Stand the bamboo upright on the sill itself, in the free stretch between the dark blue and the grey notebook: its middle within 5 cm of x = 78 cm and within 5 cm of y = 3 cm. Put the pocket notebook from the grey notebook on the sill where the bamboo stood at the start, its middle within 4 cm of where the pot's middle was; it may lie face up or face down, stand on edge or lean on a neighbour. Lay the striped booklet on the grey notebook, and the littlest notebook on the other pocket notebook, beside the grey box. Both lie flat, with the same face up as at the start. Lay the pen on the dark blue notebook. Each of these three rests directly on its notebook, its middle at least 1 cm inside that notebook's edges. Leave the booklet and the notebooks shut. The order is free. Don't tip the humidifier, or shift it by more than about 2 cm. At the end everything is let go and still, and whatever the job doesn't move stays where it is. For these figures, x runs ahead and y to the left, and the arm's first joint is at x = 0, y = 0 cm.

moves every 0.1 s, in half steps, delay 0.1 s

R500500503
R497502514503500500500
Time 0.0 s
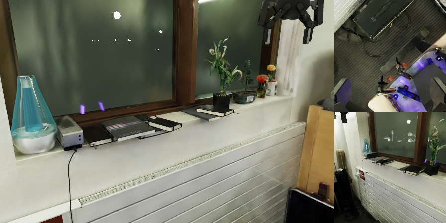C516 R579499409500600500599500486085

R496506530504498501500
R493508547507498501500
R490512561510498501500
R488514575513498501500
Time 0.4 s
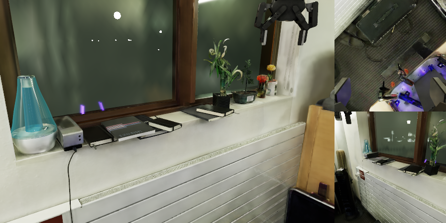C516 R578500415500600503599501487085

R486518588514496503500
R485522598517496503500
R484524608518496504500
R485528615520494503500
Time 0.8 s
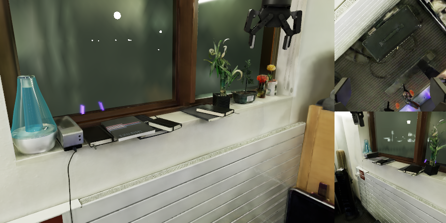C516 R576503431498599513599504489085

R485532620520494503500
R484536625523494503500
R484538627524494501500
R487542627527494501500
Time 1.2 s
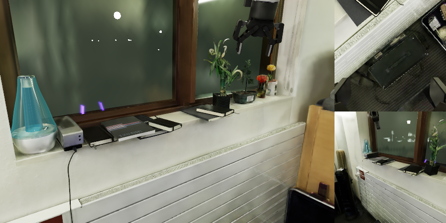C516 R573508454495596527600507493085

R489546627527494501500
R489548625527494501500
R489552619527494501500
R492554613528494500500
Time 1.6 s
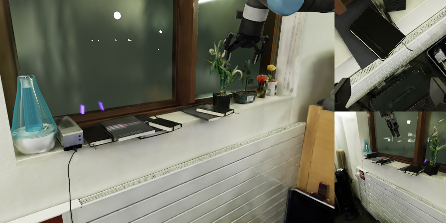C516 R570516477493590544600509499085

R495556605528494500500
R496558598528494500500
R498558591528496500500
R500558582527496498500
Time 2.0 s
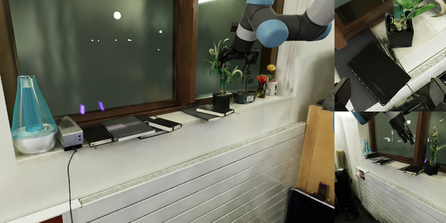C516 R569525497491580560600509504085

R502558572527496498500
R503558562525496497500
R505556552525496497500
R504554544524496498500
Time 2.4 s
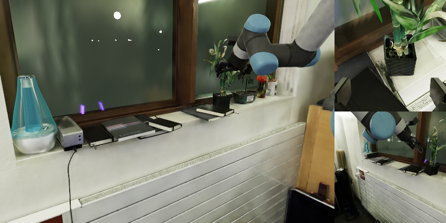C516 R569535510490568572599507508085

R506552534524496498500
R507550527521498498500
R507548518520498497500
R509544514517498497500
